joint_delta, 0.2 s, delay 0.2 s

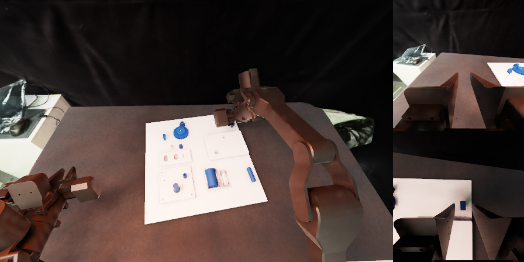R joints 6 138 122 -45 -2 -4, 581 -185 60, 48 8 -87, 18 -98 1, 33. L joints 10 63 19 26 -1 0, 340 313 138, 93 18 -31, 19 -98 0, 23. Camera 164 -24 556, 59 -2 -81, -2 -100 1

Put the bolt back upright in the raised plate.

R612480413661511527499
